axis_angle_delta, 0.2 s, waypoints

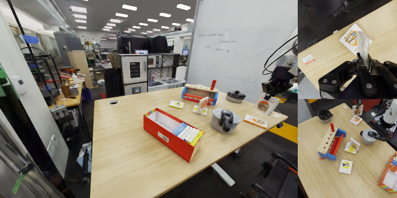R 342 -192 169, 0 -1 -100, 56 83 -1, 13. Camera 241 647 406, 77 -46 -45, -50 -86 2

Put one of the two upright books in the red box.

position: 1.7 6.0 3.9; rotation: -0.14 -0.12 0.98 16.4; gripper: 0.0
